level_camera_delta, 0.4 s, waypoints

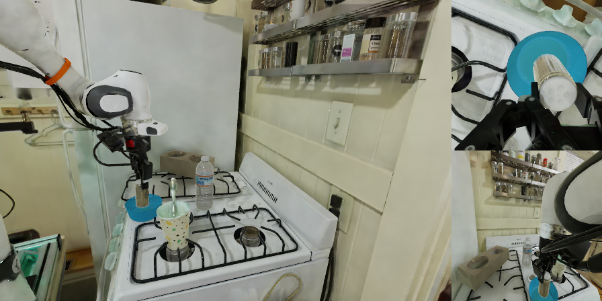R -258 338 677, 1 100 1, -64 0 77, 42. Camera 482, 1 30 95, 100 -5 0

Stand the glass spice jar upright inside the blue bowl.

R502530500499500501459
